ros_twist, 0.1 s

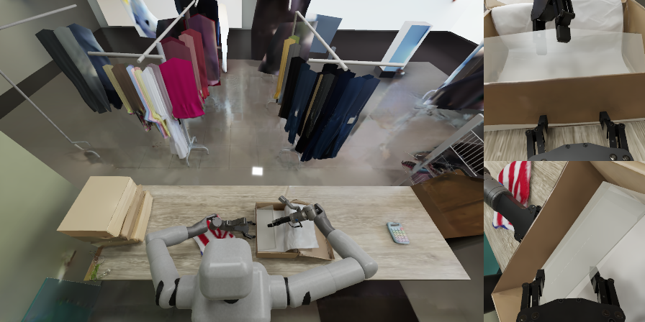R 359 -225 95, 0 75 -66, 56 -55 -62, 62. L 337 -118 39, -3 -93 -38, -100 3 0, 72. Camera -49 -28 1214, 63 -1 -78, 0 -100 1

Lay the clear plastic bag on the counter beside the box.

right_twist: {linear: {x: 0.028, y: 0.023, z: 0.015}, angular: {x: 0.02, y: 0.25, z: -0.66}}
right_gripper: {position: 0.054}
left_twist: {linear: {x: 0.000, y: 0.000, z: 0.000}, angular: {x: 0.00, y: 0.00, z: 0.00}}
left_gripper: {position: 0.072}
